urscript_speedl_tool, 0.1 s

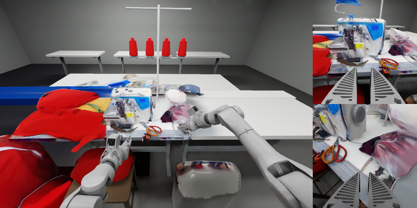R 171 601 643, -45 73 52, 76 0 65, 24. L -167 543 489, 3 38 93, 100 0 -4, 39. Base. Camera 651, 1 54 84, 100 -1 0

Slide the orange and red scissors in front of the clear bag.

speedl(in_tool([0.096, -0.171, 0.109, 0.21, -0.05, -0.20]), a=5) # right
rq_move(187) # right
speedl(in_tool([0.000, 0.000, 0.000, 0.00, 0.00, 0.00]), a=5) # left
rq_move(173) # left
set_base([0.000, 0.000, 0.00])
